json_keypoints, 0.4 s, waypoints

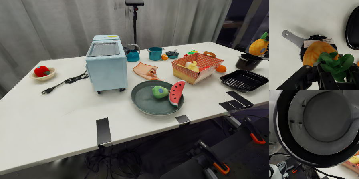R 449 -598 206, -10 2 -99, -17 99 4, 30. Camera 133 389 387, 73 -30 -62, -40 -92 -3
{"arm": {"points": [461.1, -600.7, 325.0, 453.0, -623.1, 204.7, 444.6, -573.7, 206.6]}}

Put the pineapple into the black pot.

{"arm": {"points": [464.2, -602.7, 267.6, 455.2, -610.7, 147.8, 452.1, -590.9, 148.4]}}
